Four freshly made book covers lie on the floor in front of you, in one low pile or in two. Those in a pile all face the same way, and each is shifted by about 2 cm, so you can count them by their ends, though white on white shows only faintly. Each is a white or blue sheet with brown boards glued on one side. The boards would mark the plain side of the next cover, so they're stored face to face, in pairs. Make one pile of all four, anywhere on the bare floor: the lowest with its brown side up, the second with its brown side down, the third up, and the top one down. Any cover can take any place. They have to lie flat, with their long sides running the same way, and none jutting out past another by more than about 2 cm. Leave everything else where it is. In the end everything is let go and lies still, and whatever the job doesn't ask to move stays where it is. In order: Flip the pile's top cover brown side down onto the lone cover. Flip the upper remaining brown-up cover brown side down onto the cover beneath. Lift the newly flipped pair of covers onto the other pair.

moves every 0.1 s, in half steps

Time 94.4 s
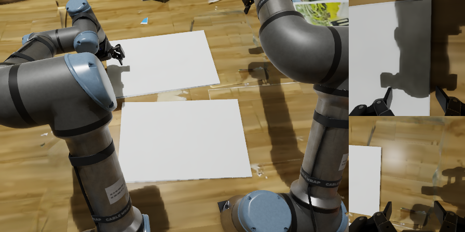C562 R586668452488599496596513525079 L437711418514599502403514483080

hold
hold
hold
R487514501
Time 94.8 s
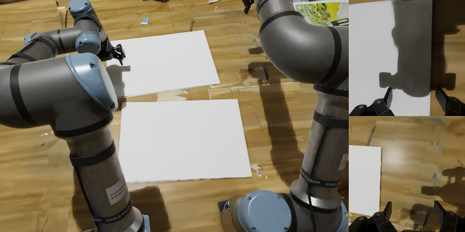C562 R586668452488599496596513525079 L437711418513599502402513482080

R450548501500502500500
R397596497502506501500
R341646484502508501500
R297684462502510501500
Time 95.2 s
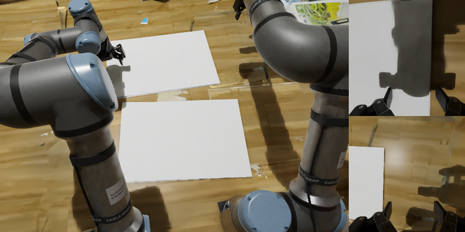C562 R576678452488599496596513524079 L437711418513599502402513482080

R330654461500508500500
R320664437500508500500
R327660418500508500500
R336654408499508502500
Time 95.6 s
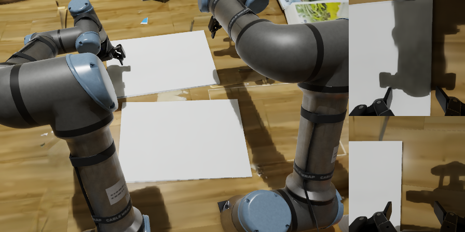C562 R554699445488599497597513520079 L437711418513599502402513482080

R365628416501508502500
R408586436
R444550460
R471524478
